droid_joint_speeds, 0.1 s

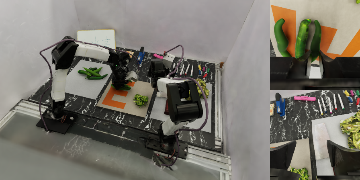R joints 27 73 36 11 28 21, 360 -195 142, 93 -5 -37, -11 -98 -14, 88. L joints -40 113 80 -47 8 36, 286 55 34, 6 -24 -97, -97 -23 0, 17. Camera -427 -285 829, 66 21 -72, 30 -95 -1

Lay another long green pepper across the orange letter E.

[0.00, 0.00, 0.00, 0.00, 0.00, 0.00, 0.00, 0.00, -0.01, -0.01, -0.01, 0.00, 0.01, 1.00]
